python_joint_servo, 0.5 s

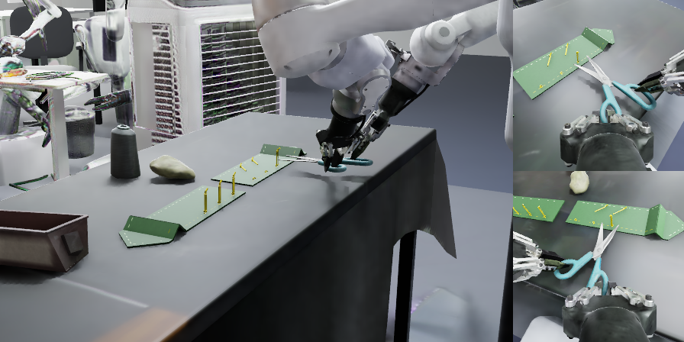R joints -8 18 -55 122 98 -27 32, 420 -179 39, 46 29 -84, 37 -92 -11, 12. L joints -9 -58 70 -110 -102 26 -44, 433 -81 38, 39 -44 -81, -66 -75 8, 13. Camera -113 1164 433, 48 -83 -28, -87 -50 0
right.servo_j([-0.144, 0.306, -0.958, 2.128, 1.712, -0.478, 0.553])
right.gripper.move(0.012)
left.servo_j([-0.153, -1.007, 1.214, -1.925, -1.779, 0.458, -0.766])
left.gripper.move(0.013)

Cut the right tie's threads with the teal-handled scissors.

right.servo_j([-0.101, 0.362, -0.936, 2.052, 1.737, -0.565, 0.533])
right.gripper.move(0.000)
left.servo_j([-0.175, -1.018, 1.210, -1.863, -1.810, 0.462, -0.722])
left.gripper.move(0.000)
